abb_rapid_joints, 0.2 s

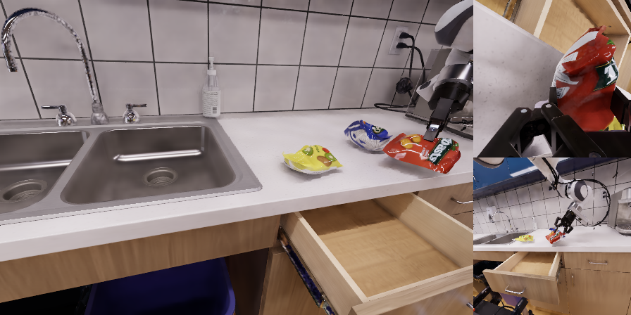R joints -23 49 -6 -69 24 80 -67, 566 -175 260, -36 57 -74, -39 62 68, 56. Camera 150 440 469, 86 -23 -45, -23 -97 5
MoveAbsJ [-22.8,49.3,-6.0,-68.9,24.1,79.8,-66.6], vmax, fine, tool0;
g_MoveTo 56.0;

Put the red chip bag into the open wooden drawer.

MoveAbsJ [-22.8,49.3,-5.9,-68.0,24.3,78.9,-65.9], vmax, fine, tool0;
g_MoveTo 56.1;
